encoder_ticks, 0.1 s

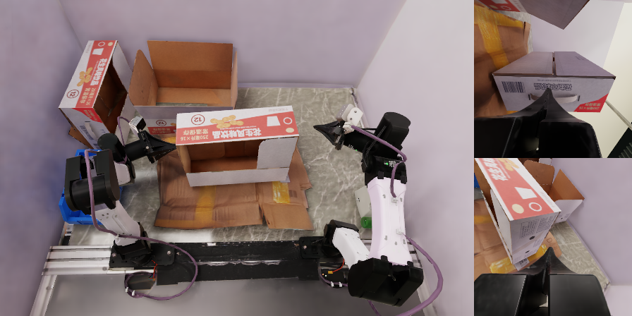R joints -15 51 52 -19 -67 -38, 269 -230 318, 60 79 -12, 76 -52 39, 0. L joints 13 100 30 69 80 -92, 307 206 179, 41 -91 1, 3 2 100, 0. Camera -191 45 943, 50 -6 -86, -5 -100 4
1880,2627,2634,1830,1287,1610,0,2201,3181,2392,2834,2963,998,0

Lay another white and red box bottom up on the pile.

1856,2664,2554,1976,1203,1751,0,2201,3181,2392,2834,2963,998,0
